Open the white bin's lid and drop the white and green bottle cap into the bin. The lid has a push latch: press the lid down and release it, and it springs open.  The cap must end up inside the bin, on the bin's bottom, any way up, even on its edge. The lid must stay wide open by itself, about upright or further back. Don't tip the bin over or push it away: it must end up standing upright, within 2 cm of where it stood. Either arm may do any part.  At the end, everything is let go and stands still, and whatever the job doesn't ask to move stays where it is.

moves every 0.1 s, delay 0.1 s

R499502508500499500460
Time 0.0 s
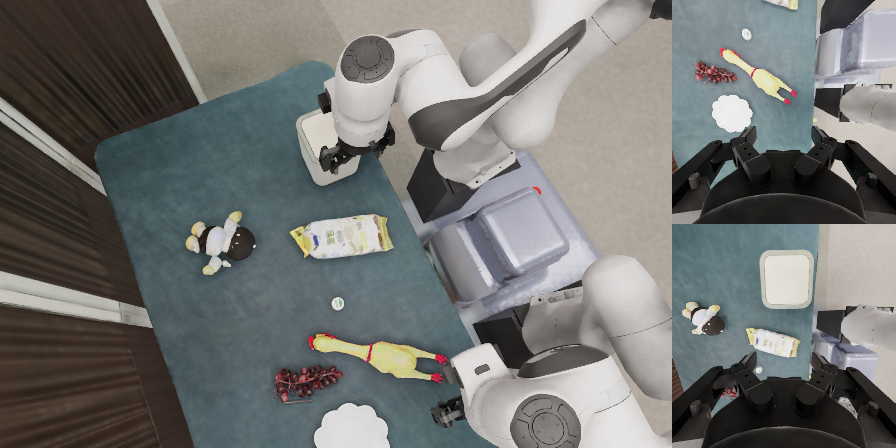C575 R515713341500600499592500540085e622628390 L562716230502600500592498538085e671628274

R497504515500498500460
R494511534500497500460
R491517551500496500460
R489526567500495501460
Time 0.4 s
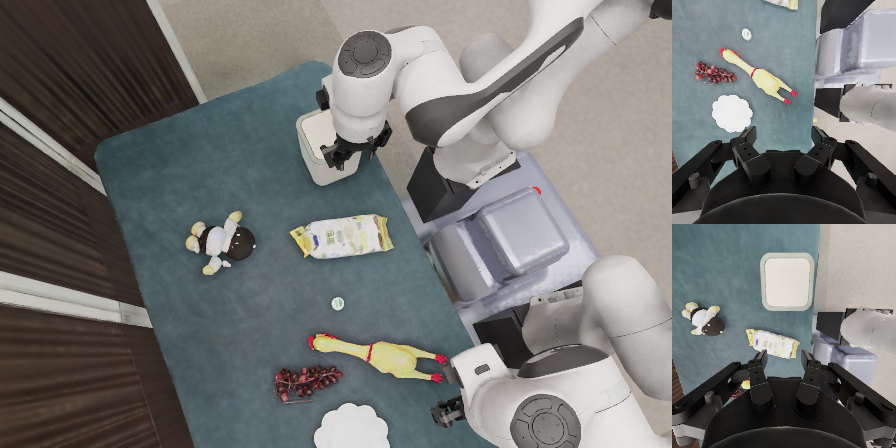C575 R514713345500600499591500541047e622628390 L562716230502600500592498538085e671628274

R489532574500495501460
R491536569500494502473
R493538562500494502487
R495539548501494502500
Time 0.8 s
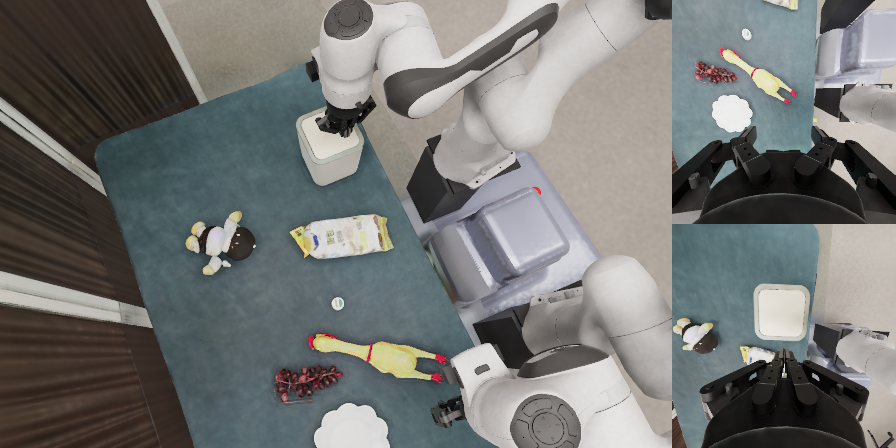C575 R509721365501600499589500545002e622628390 L562716230502600500592498538085e671628274

R496540539501493501500
R496539527502493500500
R496537520502493500499
R496532513502494499499
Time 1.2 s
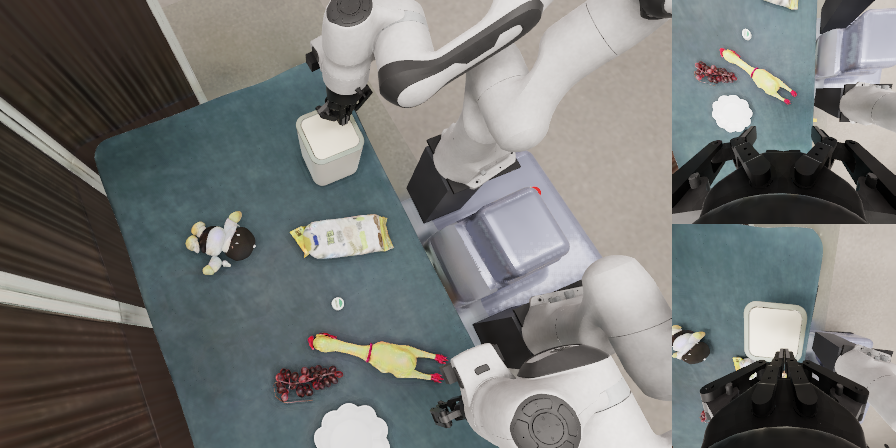C575 R509730375499600498587502550002e622628390 L562716230502600500592498538085e671628274

R497527510502495499499
R497519508502497499499
R498513507
R498509507
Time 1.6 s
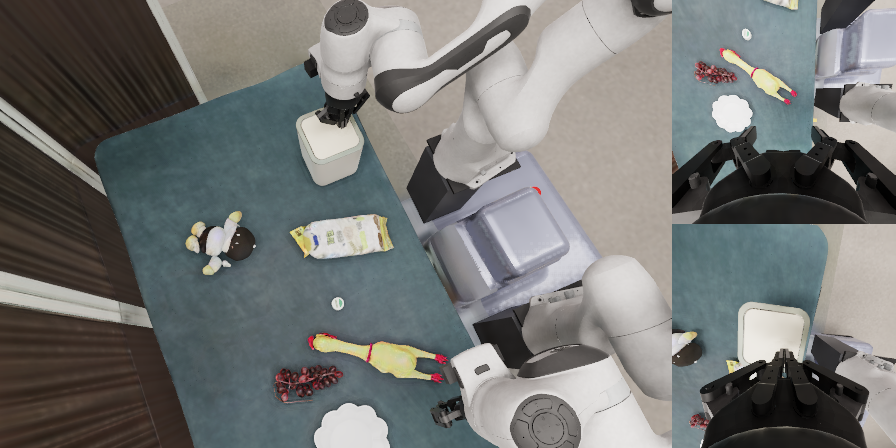C575 R508736376500600498585501552002e618626390 L562716230502600500592498538085e671628274

R498507507
R498507507
R498507507
R499507506
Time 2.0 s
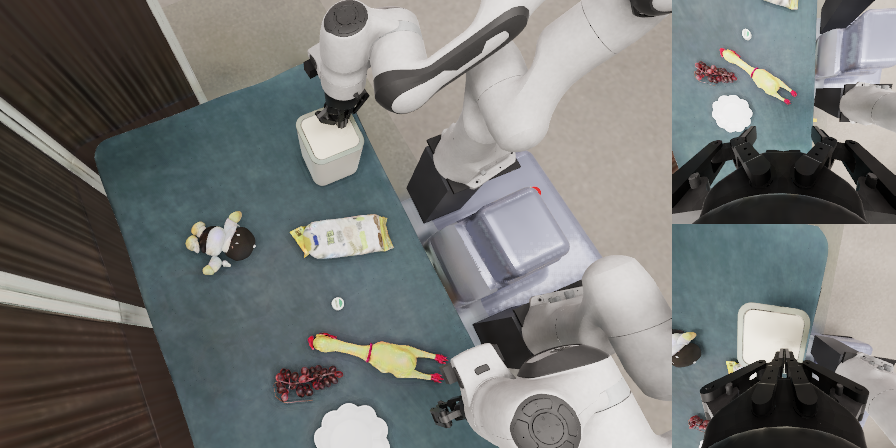C575 R508736377499600499585501553002e617626389 L562716230502600500592498538085e671628274

R499506504
R500504502
hold
hold
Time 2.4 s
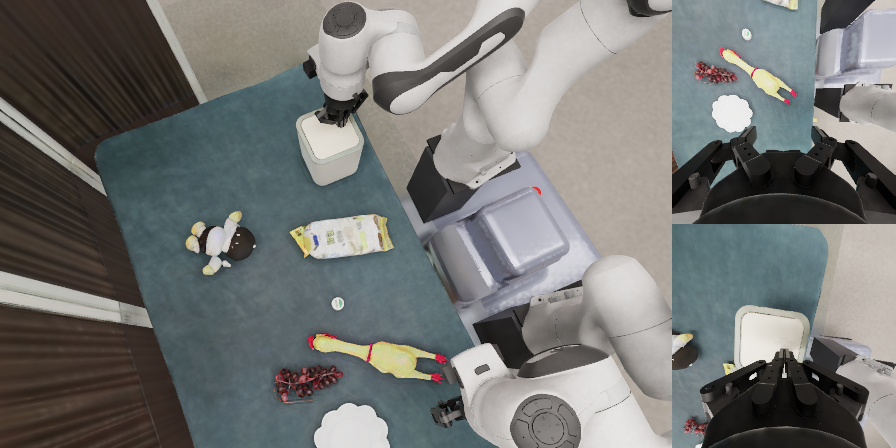C575 R508738378500600500584500554002e616626389 L562716230502600500592498538085e671628274

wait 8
R499504500
R499510501
R499516501
R500521501
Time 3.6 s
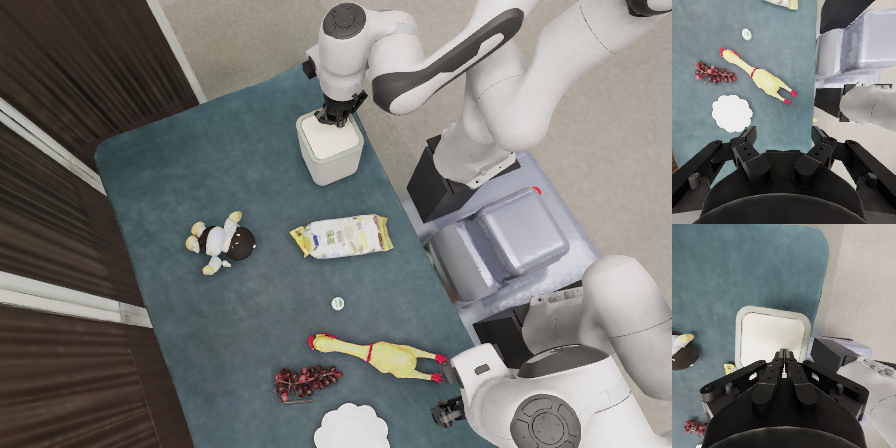C575 R507739378499600500584501554002e615625389 L562716230502600500592498538085e671628274

R501522501
R501521502
R501518502
R500515502
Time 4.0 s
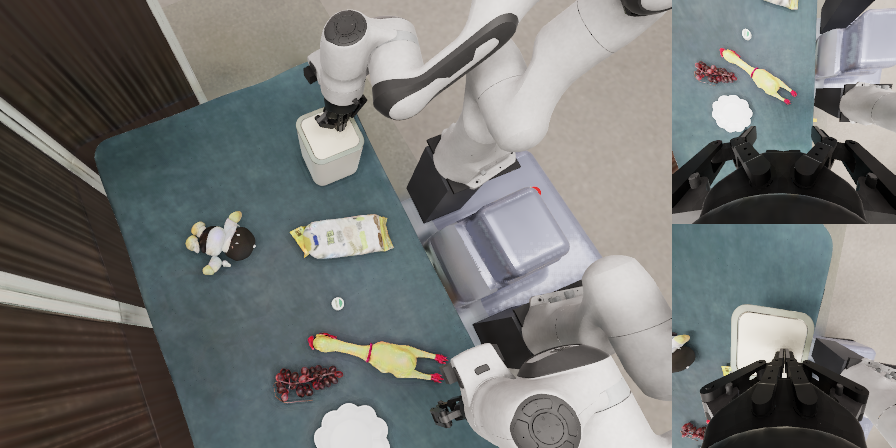C575 R507743378499600500584501554002e613625388 L562716230502600500592498538085e671628274

R500511502
R500508502
R503507502
R506507502
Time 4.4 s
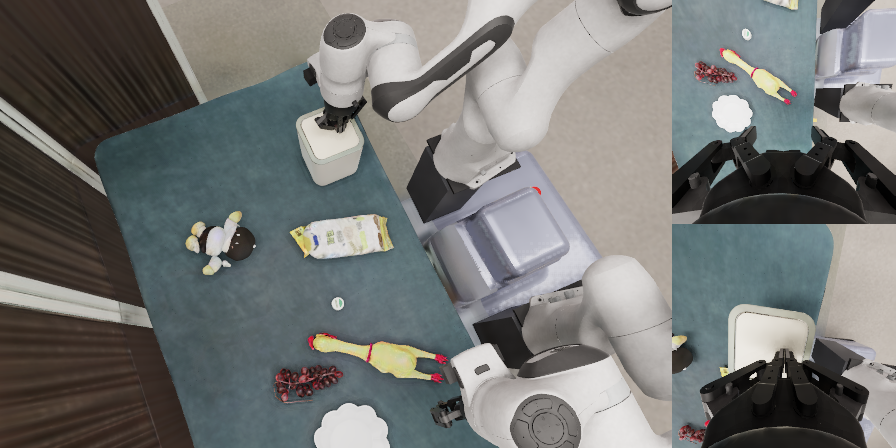C575 R507745378499600500584501554002e611624388 L562716230502600500592498538085e671628274

R506507502
R506507502
R506507502
R506507502
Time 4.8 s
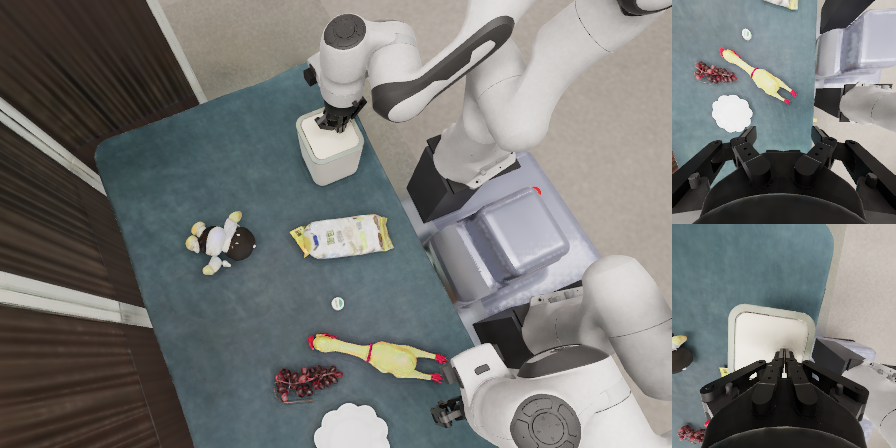C575 R507745378499600500584501554002e611624388 L562716230502600500592498538085e671628274

R506506502
R506506502
R506506502
R506506502
R506506502
R506506502
R506506502
R506506502
R506506502
R503497501
R500488500
R505480493
R509472487
R512465469
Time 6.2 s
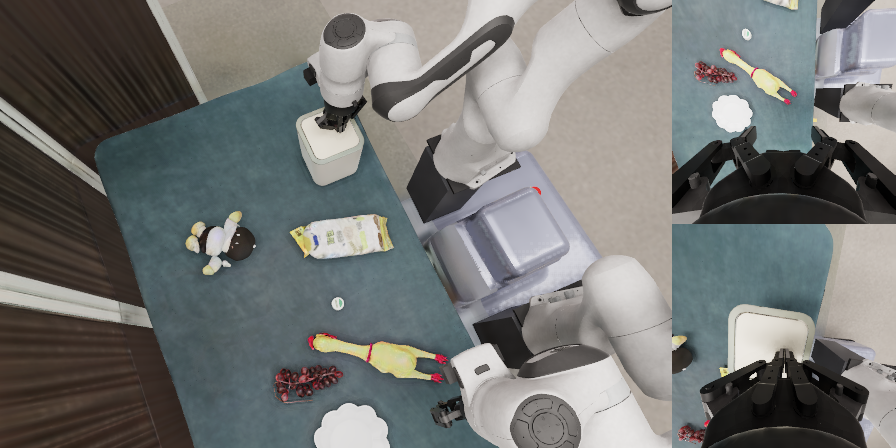C575 R508744378499600500584500554002e612624388 L562716230502600500592498538085e671628274

R515460452
R514462429
R512466412497501501499
R508476403497501501499
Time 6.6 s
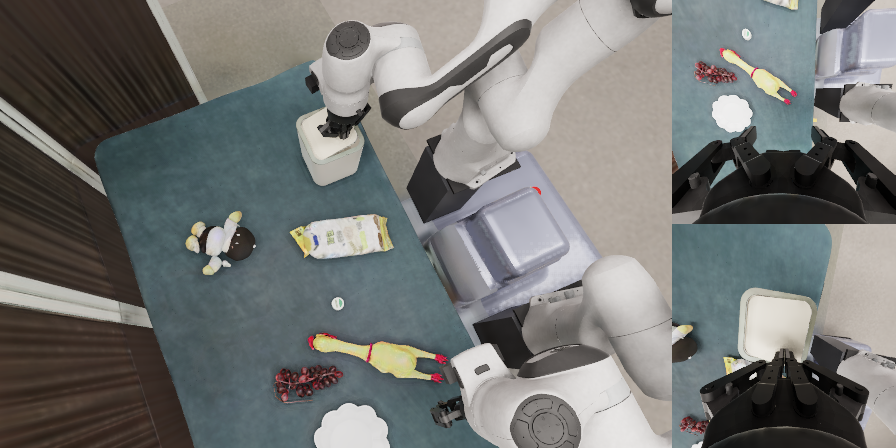C575 R510737367499600502584500555002e616626389 L562716230502600500592498538085e671628274

R506484401
R502494401498502498499
R497503401498502497499
R492514400498502497499
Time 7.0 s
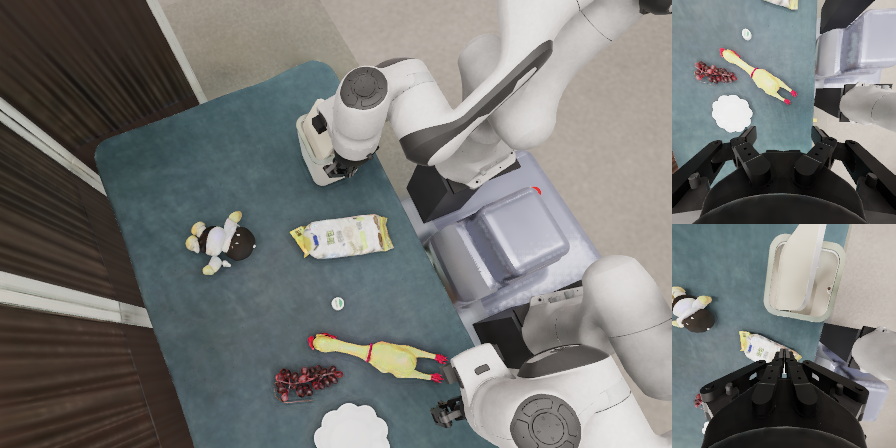C575 R512733342496600501583503555002e613625388 L562716230502600500592498538085e671628274

R489522399499502496499
R489529400499502496499
R490533399499502495499
R491538403498502495499
